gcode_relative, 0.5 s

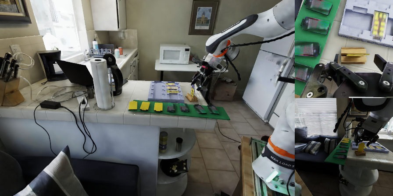R 468 -219 84, 33 32 -89, 67 -74 -2, 85. Camera 225 698 460, 50 -74 -45, -83 -56 1

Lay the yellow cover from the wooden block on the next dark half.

G91 G1 X1.4 Y1.3 Z-14.3 A13.2 B-14.0 C-1.6 S85.4
